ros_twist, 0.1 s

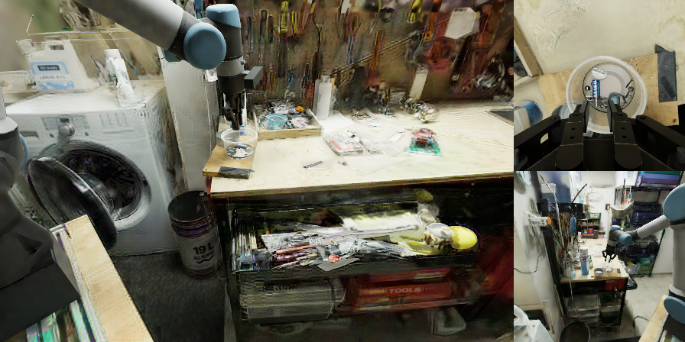R 599 5 129, 14 9 -99, -85 -51 -17, 23. Camera 163 -582 414, 55 63 -54, 75 -67 -2

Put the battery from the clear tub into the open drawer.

twist: {linear: {x: 0.000, y: 0.001, z: -0.011}, angular: {x: -0.01, y: -0.05, z: 0.04}}
gripper: {position: 0.023}
